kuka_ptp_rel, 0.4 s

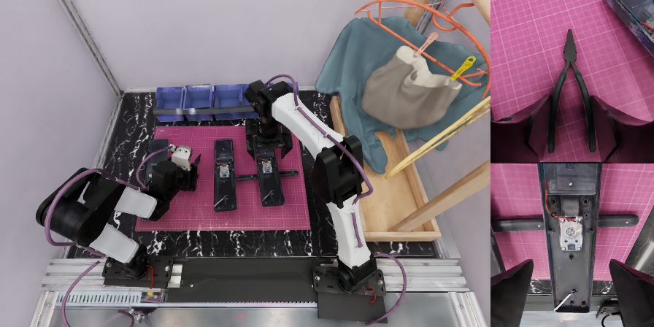R joints 33 129 122 -78 3 26, 351 -63 121, 10 1 -99, 13 -99 1, 86. L joints -20 91 15 46 -6 -3, 321 206 22, 85 -20 -49, -23 -97 -1, 47. Camera -119 -28 857, 51 4 -86, 6 -100 -1

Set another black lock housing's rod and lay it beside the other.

R: PTP_REL {A1 0.13, A2 0.41, A3 0.82, A4 -0.71, A5 0.07, A6 0.00}
L: GRIP(7.2)
